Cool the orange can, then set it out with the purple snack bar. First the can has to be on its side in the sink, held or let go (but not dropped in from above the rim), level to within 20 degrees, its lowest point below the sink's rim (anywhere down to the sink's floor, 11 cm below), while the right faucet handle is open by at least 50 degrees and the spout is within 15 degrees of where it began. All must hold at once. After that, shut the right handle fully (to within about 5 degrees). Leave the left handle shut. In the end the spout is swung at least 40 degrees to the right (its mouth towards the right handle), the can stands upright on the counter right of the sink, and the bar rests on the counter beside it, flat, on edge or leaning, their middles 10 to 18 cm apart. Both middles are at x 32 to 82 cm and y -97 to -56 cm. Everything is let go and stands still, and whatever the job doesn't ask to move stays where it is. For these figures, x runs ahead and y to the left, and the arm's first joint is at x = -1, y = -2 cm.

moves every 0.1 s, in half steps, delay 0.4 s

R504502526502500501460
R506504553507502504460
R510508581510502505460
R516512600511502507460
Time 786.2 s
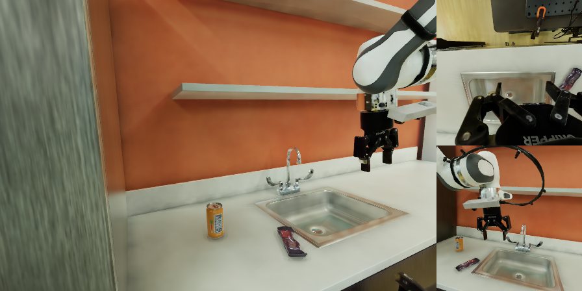C508 R614544396512599507408514463084e615438279

R516514608509502508460
R516514612509502510460
R515514617509500510460
R514514615509500508467
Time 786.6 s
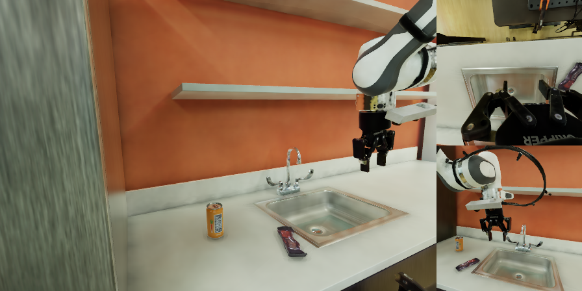C508 R615544401511599512408514465057e614438282

R517514616511500507477
R517514618511500507487
R519516618512500507500
R522516619512500507500
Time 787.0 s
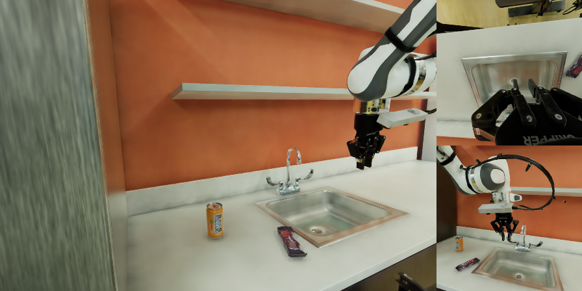C508 R617546414507598518406512467019e613436293

R522516619512500507500
R523516616512500507500
R524516618514500506500
R526516620514500506500
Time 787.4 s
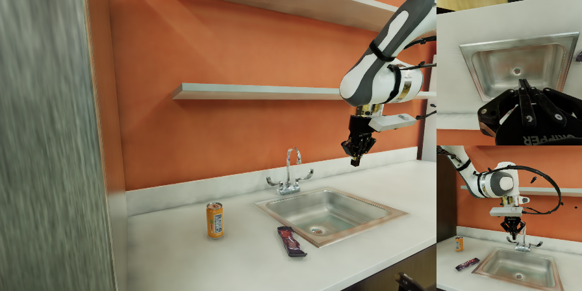C508 R619547429502597524405510469000e611435306

R526516618514500504500
R526516620516500504500
R527516621516500504500
R528516619516500504500
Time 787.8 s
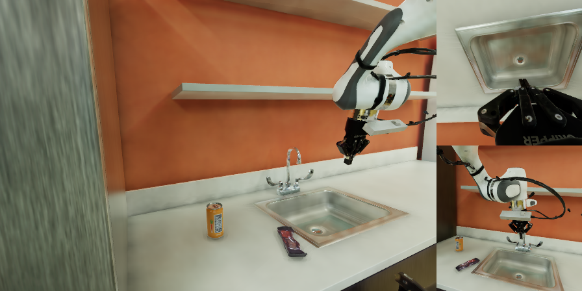C508 R621549442497595531404507472000e609436318

R531518620516500505500
R531518622516500505500
R531518620516500505500
R531518620519500507500
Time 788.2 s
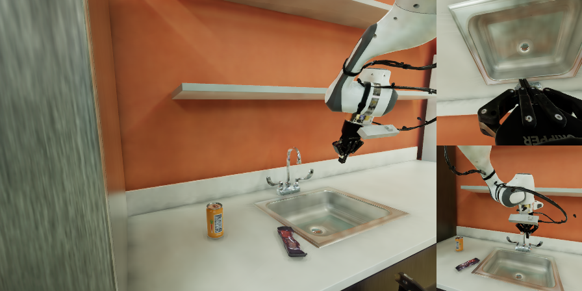C508 R623551456494592538404505473000e605439330

R529516615519500507500
R527514603516500505500
R526512590514500504500
R518508574511500503500
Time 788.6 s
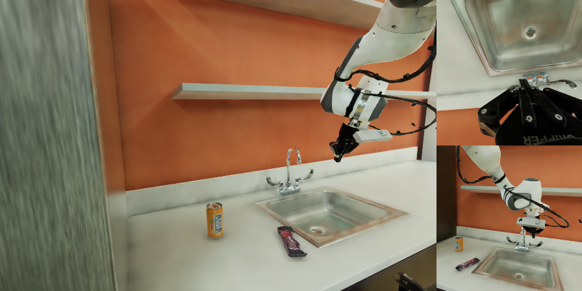C508 R626553470491589545403503475000e604444341

R515506564511500501500
R513504557511500501500
R511502551509500501500
R512502546509500501500
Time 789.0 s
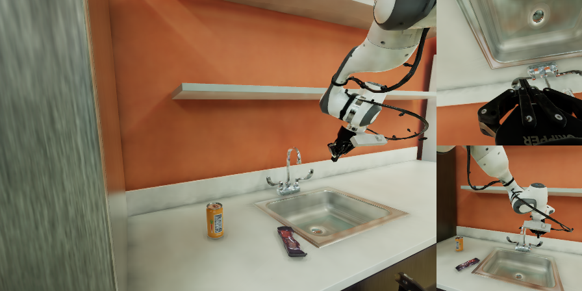C508 R629555481488585550403501476000e605450349

R513502544509500501500
R513502544509498501500
R513502542509498501500
R512502540508498500500
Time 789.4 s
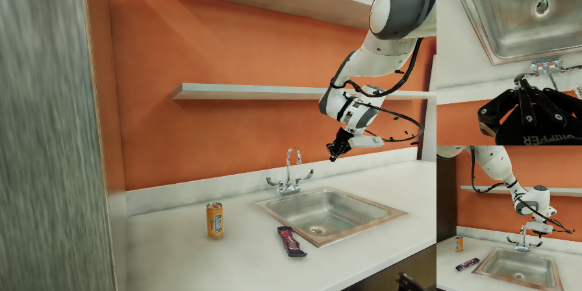C508 R630555486487584553403500477000e606453353

R510502533506500500500
R506500527
R505500524
R507498523
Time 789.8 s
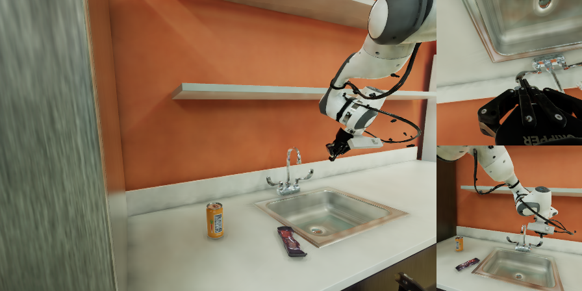C508 R631556489486583555403499477000e607454355

R506498521
R508500519
R506502513
R502502508
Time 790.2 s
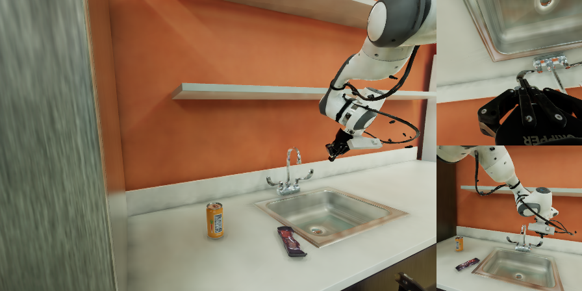C508 R631556491486582555403499477000e607455356

hold
hold
R499496498
R499496496
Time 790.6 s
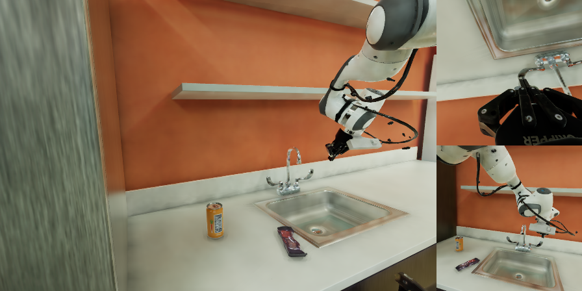C508 R632556493486581557403500477000e607456357

R499498496
R499498496
R499498496
R499498496
R499498496
R499498496
R499498496
R499498496
R499498496
R499498496
R499498496
R499498496
R499500496
R501500496
R501502496
R498502494
R491510511500502500500
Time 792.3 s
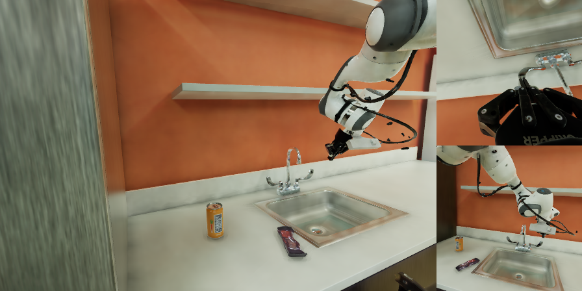C508 R632556494486581557403500477000e607457358

R483516528502504501500
R473526554506508500500
R465538578509512501500
R472538578509512501500
R473544590509512501500
R474546598509514501500
R481536587509514501500
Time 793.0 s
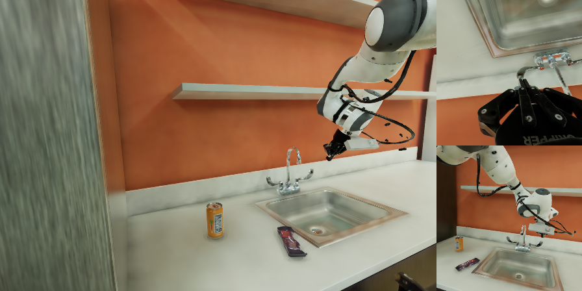C508 R630556495486580558403500477000e607458359

R477538595509514503500
R474542600511514503500
R479534588511512503500
R483540587509512501500
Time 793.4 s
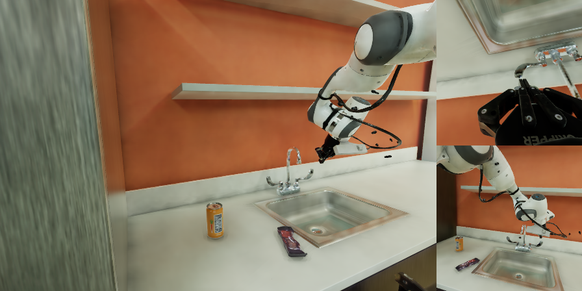C508 R625561503489579561402501481000e605464364

R486544584509510501500
R490544578506508500500
R496546575506506500500
R500548567504506499500
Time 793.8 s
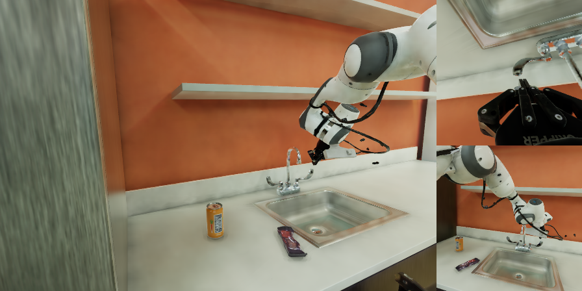C508 R620565512491577564401500485000e603472370

R501548565504504499500
R504546555
R507548544
R512538526
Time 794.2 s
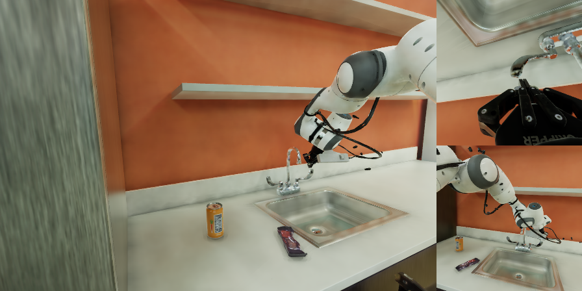C508 R618570519491575565401499488000e601480375

R516526510
R520518490499500498500
R522516475498496499500
R521516458493490498500
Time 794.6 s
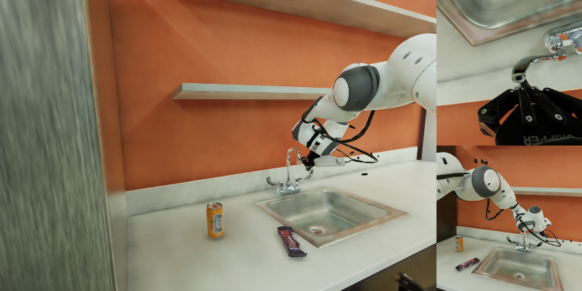C508 R618575523492575566401499489000e601486378

R518512442489488499500
R511508432487484498500
R500506425485482498500
R489506422484480501500
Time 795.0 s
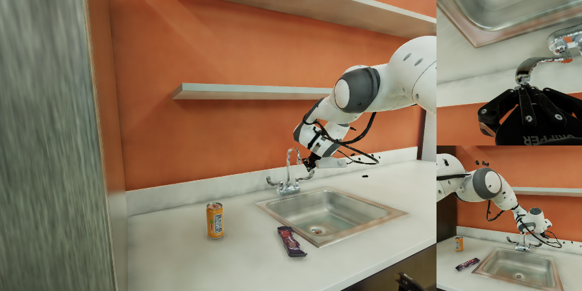C508 R620577523492575566401500488000e602487378

R483506424484480501500
R483506438487484500500
R481506443487486500500
R480508450489486499500
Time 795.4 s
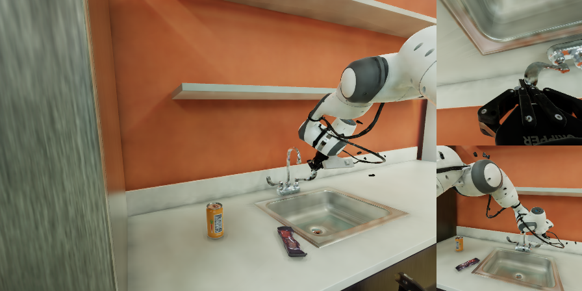C508 R623577516490577563401502483000e605481376

R480508454490486501500
R481508460490488501500
R486508467492490500500
R487508471492490500500
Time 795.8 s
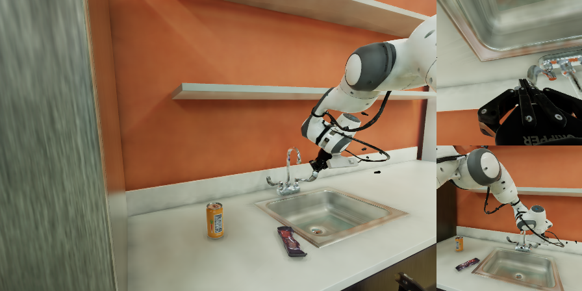C508 R621577509487580558403501477000e606475373

R487506471492490500500
R485506471492490500500
R485506473492490500500
R487506477492492500500
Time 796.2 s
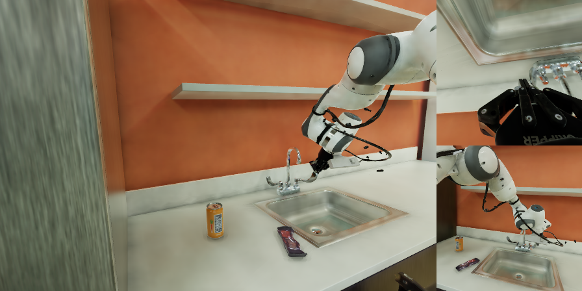C508 R620577505486582556403501474000e606472371

R490506482494494500500
R491506486494494502500
R492506488496496501500
R493504490496496501500
